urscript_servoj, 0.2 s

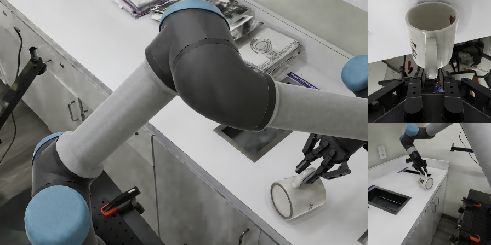R joints -208 -46 68 -68 -99 -9, 535 -181 137, -68 18 -70, -26 -97 0, 27. Camera -92 -488 1020, 42 52 -74, 77 -63 0
servoj([-3.6350, -0.8050, 1.1951, -1.1841, -1.7332, -0.1626])
rq_move(175)

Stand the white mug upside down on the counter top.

servoj([-3.6393, -0.8551, 1.2665, -1.2788, -1.7238, -0.1773])
